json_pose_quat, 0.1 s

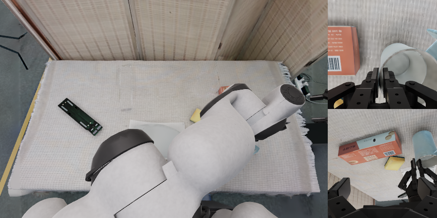R 433 -548 248, 17 70 -69, -96 26 3, 85. L 378 -333 113, -3 0 -100, -99 -11 3, 6. Camera 154 3 852, 40 1 -92, 3 -100 0
{"right": {"position": [0.433, -0.548, 0.248], "rotation": [0.307, -0.553, 0.733, 0.249], "gripper": 0.085}, "left": {"position": [0.378, -0.333, 0.113], "rotation": [0.009, 0.746, -0.665, -0.010], "gripper": 0.006}}

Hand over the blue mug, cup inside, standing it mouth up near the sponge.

{"right": {"position": [0.427, -0.547, 0.243], "rotation": [0.305, -0.560, 0.735, 0.232]}, "left": {"position": [0.387, -0.342, 0.099], "rotation": [-0.001, 0.744, -0.668, -0.002], "gripper": 0.000}}
